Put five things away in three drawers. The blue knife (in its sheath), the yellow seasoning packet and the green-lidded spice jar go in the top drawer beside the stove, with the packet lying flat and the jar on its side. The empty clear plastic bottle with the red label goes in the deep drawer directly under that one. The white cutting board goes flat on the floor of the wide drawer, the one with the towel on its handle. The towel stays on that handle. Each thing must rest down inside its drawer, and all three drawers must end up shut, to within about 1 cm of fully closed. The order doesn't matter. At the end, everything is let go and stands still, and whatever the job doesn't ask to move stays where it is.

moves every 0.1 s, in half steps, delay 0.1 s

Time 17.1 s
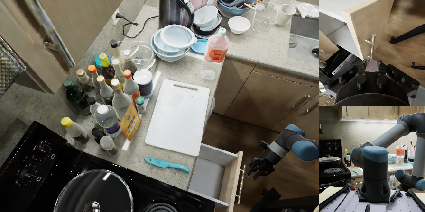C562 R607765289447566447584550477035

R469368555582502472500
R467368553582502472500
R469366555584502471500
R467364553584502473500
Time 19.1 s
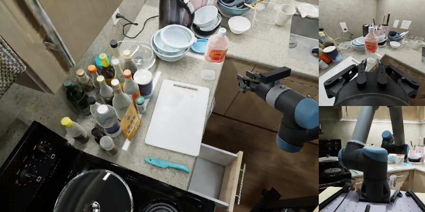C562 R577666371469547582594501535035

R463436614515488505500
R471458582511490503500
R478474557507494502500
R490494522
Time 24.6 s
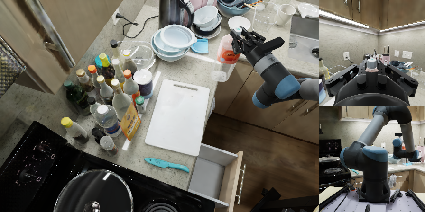C562 R574646404457497590590500543030

R618494407499502501490
R600496411487504509490
R584498414476508516490
R555504418459512529490
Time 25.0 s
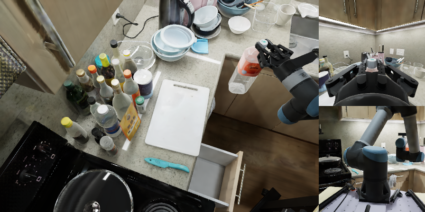C562 R593647388459500591591505541030

R537508421447518534490
R520512423435520542490
R514512423431522543490
R510512421430524544490
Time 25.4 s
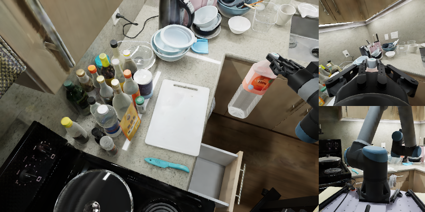C562 R600649374466524591590536524030

R509514420430528541490
R509518417433534536490
R510520416433538530490
R512524411435544523490
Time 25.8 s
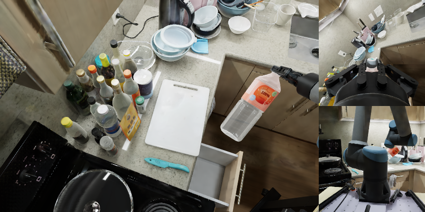C562 R601653360472554579579560486030

R512526411434548519490
R512530409434554513490
R512530409436554509490
R512534406442558501490
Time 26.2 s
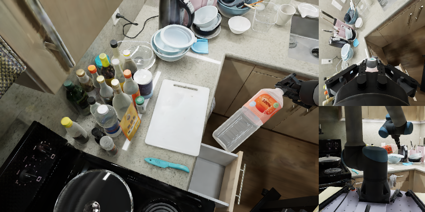C562 R604659344486581556560552440030

R512536403444558494490
R513542400449562482490
R514544399453562475490
R516552397459564464490
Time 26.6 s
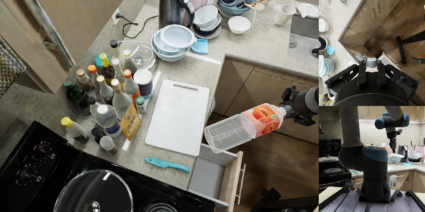C562 R606667326507596526533522408030

R516558395461562460490
R514568393470558452490
R514574393478554445490
R516586392488546436490
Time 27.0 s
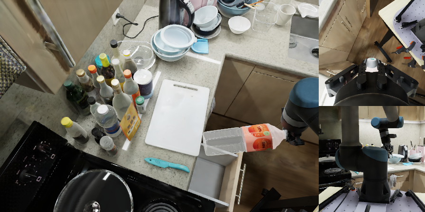C562 R609678307537593496498496400030

R516592392491542430490
R504604408495532437490
R491608424494526449490
R470620457496516471490
